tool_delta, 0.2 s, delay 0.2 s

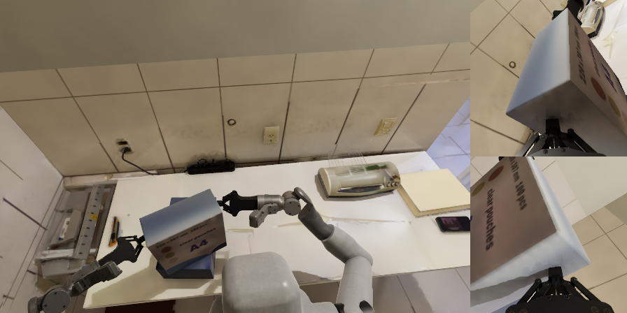R -83 754 446, -100 2 3, -1 -85 53, 0. L -319 758 326, 69 16 71, 48 63 -61, 0. Camera 1129, -2 75 66, 100 3 0

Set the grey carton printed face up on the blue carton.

R504490505503502501500 L497505502498500500500
